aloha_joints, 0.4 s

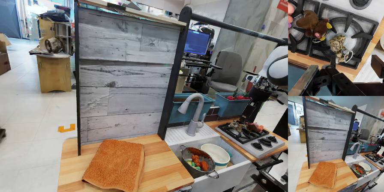R joints -38 54 16 -97 -25 154 -32, 631 -248 224, 11 0 -99, -42 91 -5, 64. Camera 261 481 514, 84 -38 -38, -35 -92 15
[-0.666, 0.951, 0.282, -1.687, -0.433, 2.687, -0.560, 0.71]

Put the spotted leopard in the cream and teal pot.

[-0.701, 0.979, 0.303, -1.632, -0.416, 2.662, -0.610, 0.71]
